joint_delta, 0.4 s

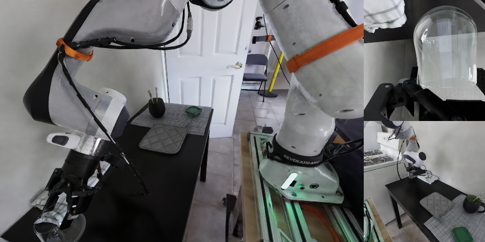R joints -3 36 29 -114 75 154 -130, 575 350 97, 14 74 -66, -98 19 0, 74. Camera 212 417 479, 28 -80 -54, -95 -30 -4

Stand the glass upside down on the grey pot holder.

R537397443439370495650460
